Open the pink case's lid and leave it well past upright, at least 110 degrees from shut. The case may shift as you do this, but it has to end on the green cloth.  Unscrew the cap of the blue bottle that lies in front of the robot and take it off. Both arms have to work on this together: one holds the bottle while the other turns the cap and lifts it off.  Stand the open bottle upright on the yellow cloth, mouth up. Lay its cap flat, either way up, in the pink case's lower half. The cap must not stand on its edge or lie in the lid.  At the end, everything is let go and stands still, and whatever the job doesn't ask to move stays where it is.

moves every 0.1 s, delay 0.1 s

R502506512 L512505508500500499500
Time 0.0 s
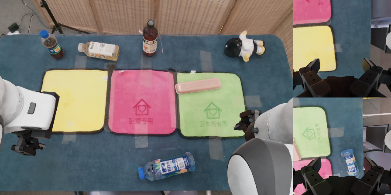C569 R558636270499600499492499400085e548551153 L432636281499600500493500400085e424551163

R504512525500499500500 L523510516500499497500
R507518536 L535516523500499496500
R506519533 L533517520498498496500
R508522537497498500500 L536520522497498496500
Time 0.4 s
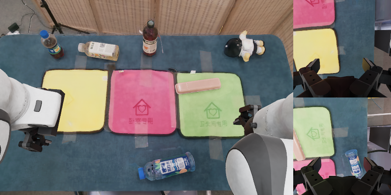C569 R559638275499600502492501400085e548549157 L436637285501600503493503400085e424550165

R509523540497497500500 L538521525497497496500
R510524544497497500500 L542521529497497495500
R509520535497497500500 L535518524497497496500
R509521536497497500500 L536519524497497496500
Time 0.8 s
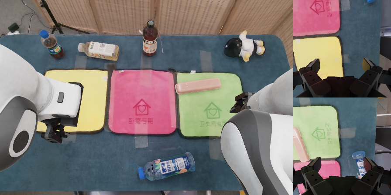C569 R560643285499600501493501400085e550545170 L446641291504600503494503400085e425546173

R510522538498497500500 L538519525497497495500
R510523542499497499500 L542521527497496494500
R509520535 L535518522497497495500
R509522536498497499500 L536520523497497495500
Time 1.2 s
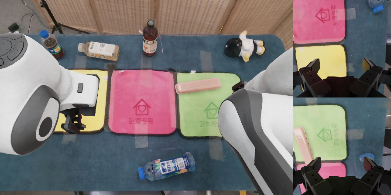C569 R562648295499600501495501400085e551543183 L455645297508600503495503400085e426544183

R510524538498497499500 L538521525498497495500
R511526542498497499500 L543522527498496494500
R510523535498497499500 L536519522498497495500
R510525536498497499495 L537521522497497495500
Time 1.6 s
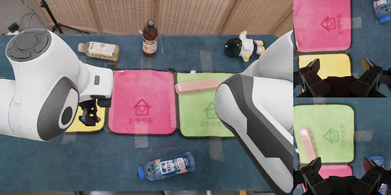C569 R563653304499600500497500400085e552543195 L464650303512599503497504400085e428543193

R510526537499497499495 L538522524497496495500
R510527541499496499500 L542524526498496494500
R509523534499497499500 L536521522498497495500
R509525535499497499500 L537522522497497494495
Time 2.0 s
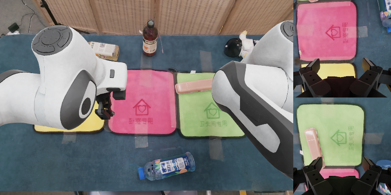C569 R565659314499600500499500400080e553544206 L474654309516599503498504400085e431543203

R510528537499496499500 L539523523497496494495
R510530540499496499500 L542524526498496493495
R509526533499497500500 L536521522498496495500
R509529534499497500500 L537524522498496494500
